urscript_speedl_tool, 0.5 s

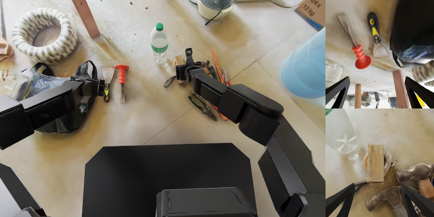R 139 849 417, -13 79 60, 98 0 21, 75. L -279 773 296, 6 89 45, -99 0 14, 87. Camera 951, 3 97 24, 100 -3 0

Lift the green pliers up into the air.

speedl(in_tool([-0.108, 0.031, -0.080, 0.14, -0.55, -0.39]), a=5) # right
rq_move(73) # right
speedl(in_tool([0.000, 0.000, 0.000, 0.00, 0.00, 0.00]), a=5) # left
rq_move(31) # left
